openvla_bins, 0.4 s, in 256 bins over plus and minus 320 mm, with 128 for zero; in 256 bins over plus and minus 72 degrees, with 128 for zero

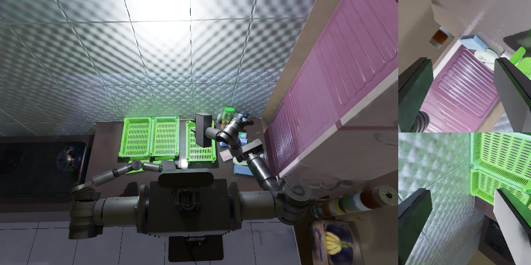R -31 -36 1135, -45 -20 87, 0 98 22, 40. L -74 246 1331, 92 22 31, -21 -40 89, 38. Camera 1419, 0 -46 -89

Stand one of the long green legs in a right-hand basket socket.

128 128 128 128 128 128 127 118 137 136 162 125 170 120
